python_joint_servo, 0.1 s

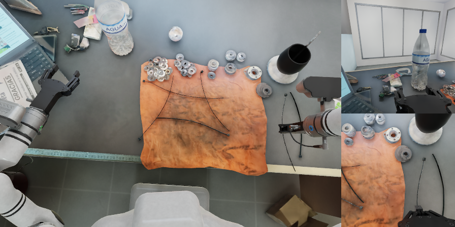R joints 32 48 -86 -100 -86 -108 215, 294 -340 56, 10 3 -99, 1 -100 -3, 2. L joints -2 -108 44 122 108 75 -152, 433 313 133, 93 -27 -26, -28 -96 0, 62. Camera 151 10 739, 26 0 -96, 2 -100 1
right.servo_j([0.552, 0.842, -1.508, -1.749, -1.504, -1.890, 3.754])
right.gripper.move(0.002)
left.servo_j([-0.032, -1.891, 0.772, 2.126, 1.893, 1.307, -2.653])
left.gripper.move(0.062)

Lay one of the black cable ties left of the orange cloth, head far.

right.servo_j([0.581, 0.849, -1.521, -1.763, -1.495, -1.892, 3.796])
right.gripper.move(0.000)
